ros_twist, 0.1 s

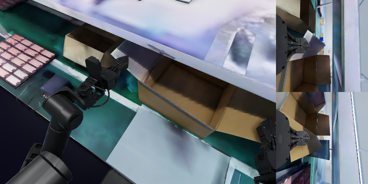R 508 -219 288, 97 16 -16, 16 -99 0, 0. L 508 360 283, 99 3 -16, 3 -100 0, 0. Camera 131 66 758, 46 28 -84, 52 -85 0

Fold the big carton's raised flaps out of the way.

right_twist: {linear: {x: -0.004, y: 0.016, z: 0.001}, angular: {x: 0.00, y: 0.00, z: 0.03}}
right_gripper: {position: 0.000}
left_twist: {linear: {x: -0.003, y: 0.002, z: 0.023}, angular: {x: 0.01, y: -0.04, z: 0.00}}
left_gripper: {position: 0.000}
